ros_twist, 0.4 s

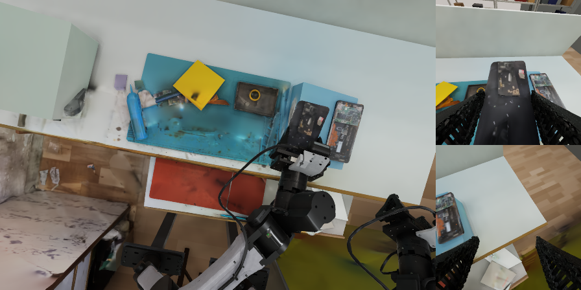R 393 -474 191, 58 -29 -77, -45 -89 -1, 93. L 518 -175 201, 87 -14 -47, -12 -99 6, 75. Camera 532 35 806, -12 -3 -99, 20 -98 1

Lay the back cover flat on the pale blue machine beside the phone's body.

right_twist: {linear: {x: 0.000, y: 0.000, z: 0.000}, angular: {x: 0.00, y: 0.00, z: 0.00}}
right_gripper: {position: 0.094}
left_twist: {linear: {x: 0.013, y: -0.096, z: -0.049}, angular: {x: 0.00, y: 0.01, z: 0.01}}
left_gripper: {position: 0.071}
